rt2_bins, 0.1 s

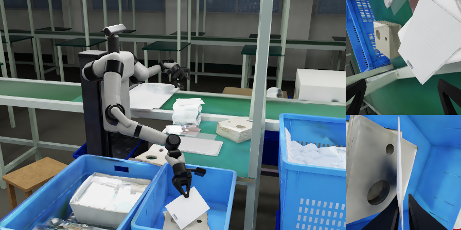R 532 -425 -9, 46 -59 -67, 41 -53 74, 10. L 242 410 229, 67 -41 -62, -54 30 -78, 89. Camera 934 -1643 812, -33 88 -34, 94 35 0

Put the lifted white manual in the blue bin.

0 128 128 127 128 129 128 108 143 115 126 124 121 118 1
